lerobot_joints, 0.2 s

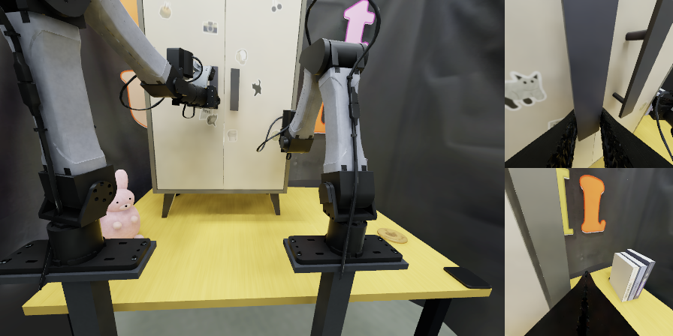R joints 4 112 48 65 30 0, 503 -285 370, 89 -45 1, -45 -89 0, 0. L joints -19 87 55 27 7 0, 452 49 487, 89 -44 -7, -44 -90 0, 29. Camera -307 -13 447, 96 -11 -26, -10 -99 5
{"right_j1.pos": 3.7, "right_j2.pos": 111.9, "right_j3.pos": 47.7, "right_j4.pos": 64.7, "right_j5.pos": 30.0, "right_j6.pos": 0.3, "right_grip.pos": 0, "left_j1.pos": -19.5, "left_j2.pos": 86.7, "left_j3.pos": 55.3, "left_j4.pos": 27.4, "left_j5.pos": 6.6, "left_j6.pos": 0.5, "left_grip.pos": 31}

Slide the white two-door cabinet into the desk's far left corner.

{"right_j1.pos": 6.1, "right_j2.pos": 112.4, "right_j3.pos": 48.8, "right_j4.pos": 64.3, "right_j5.pos": 26.3, "right_j6.pos": 0.1, "right_grip.pos": 1, "left_j1.pos": -16.8, "left_j2.pos": 86.4, "left_j3.pos": 54.7, "left_j4.pos": 28.3, "left_j5.pos": 3.3, "left_j6.pos": 0.3, "left_grip.pos": 0}
